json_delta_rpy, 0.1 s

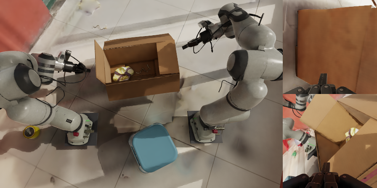R 452 -295 377, -25 88 -40, 65 -15 -75, 0. L 360 369 247, 4 -81 -58, 15 -57 81, 0. Camera -149 -8 1335, 29 0 -96, -2 -100 -1

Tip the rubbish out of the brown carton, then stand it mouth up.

{"right": {"position": {"x": 1.1, "y": -9.4, "z": -19.7}, "rotation": {"roll": 1.8, "pitch": 4.7, "yaw": -2.3}}, "left": {"position": {"x": 1.1, "y": -6.5, "z": -11.3}, "rotation": {"roll": -3.3, "pitch": -0.9, "yaw": 0.0}}}
